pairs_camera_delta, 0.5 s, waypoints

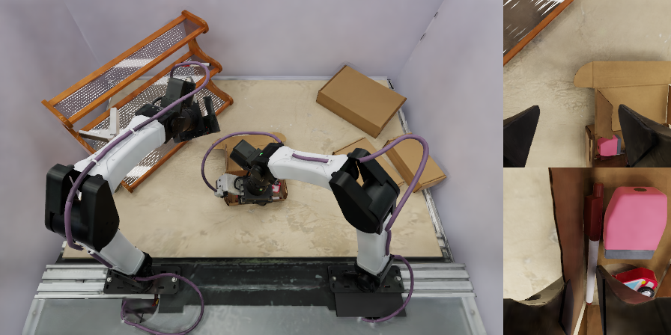R 27 102 905, -23 52 83, -11 -86 50, 23. L -148 -109 869, 14 -17 98, 95 -24 -18, 86. Camera 861, 1 -48 -88

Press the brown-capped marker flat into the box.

R: position x=-1 y=-7 z=+0 rotation rx=-2.0 ry=+0.3 rz=+0.9 grip=-21 | L: position x=+0 y=+0 z=+0 rotation rx=+0.0 ry=+0.0 rz=+0.2 grip=+1
